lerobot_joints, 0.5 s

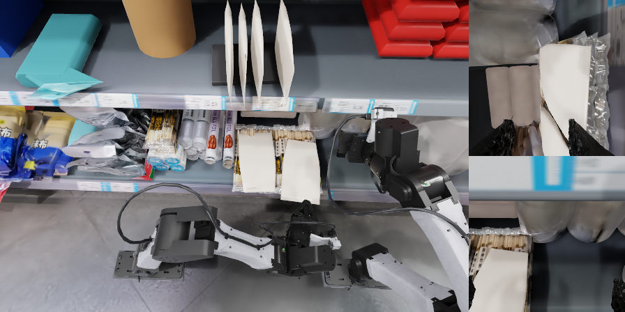R joints 22 53 66 -48 18 13, 279 -257 310, 84 0 -55, -2 -100 -2, 94. L joints -91 117 70 7 -70 51, 152 -143 129, 93 -28 -23, -23 6 -97, 40. Camera -148 39 915, 51 3 -86, 4 -100 -1
{"right_j1.pos": 21.6, "right_j2.pos": 53.0, "right_j3.pos": 66.3, "right_j4.pos": -47.9, "right_j5.pos": 18.0, "right_j6.pos": 13.1, "right_grip.pos": 100, "left_j1.pos": -90.9, "left_j2.pos": 116.5, "left_j3.pos": 69.6, "left_j4.pos": 6.7, "left_j5.pos": -69.8, "left_j6.pos": 50.9, "left_grip.pos": 43}

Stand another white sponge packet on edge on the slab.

{"right_j1.pos": 21.6, "right_j2.pos": 53.0, "right_j3.pos": 66.3, "right_j4.pos": -47.9, "right_j5.pos": 18.0, "right_j6.pos": 13.1, "right_grip.pos": 100, "left_j1.pos": -91.0, "left_j2.pos": 118.3, "left_j3.pos": 71.0, "left_j4.pos": 6.5, "left_j5.pos": -71.6, "left_j6.pos": 49.5, "left_grip.pos": 43}
